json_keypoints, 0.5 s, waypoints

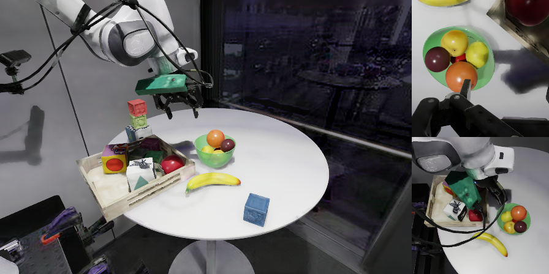R 570 14 193, 28 2 -96, -54 83 -14, 83. Camera 194 -491 457, 60 64 -47, 73 -69 -1
{"arm": {"points": [535.8, 11.5, 308.3, 597.1, -28.9, 200.2, 541.9, 57.2, 186.1]}}

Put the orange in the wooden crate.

{"arm": {"points": [640.0, -26.5, 214.9, 718.9, -51.9, 113.9, 646.2, 18.2, 92.3]}}
